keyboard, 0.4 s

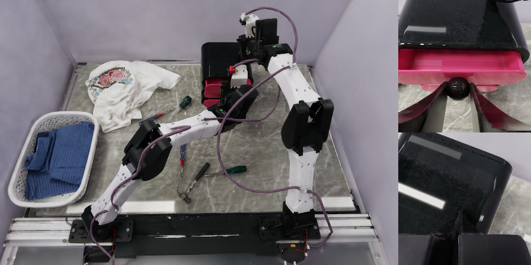R 172 654 723, -32 55 77, 92 -1 39, 0. L 126 699 590, -2 23 97, 100 -2 3, 31. Camera 860, 2 86 50, 100 -2 0

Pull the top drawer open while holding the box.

R> r1 L> a2 s49 x31
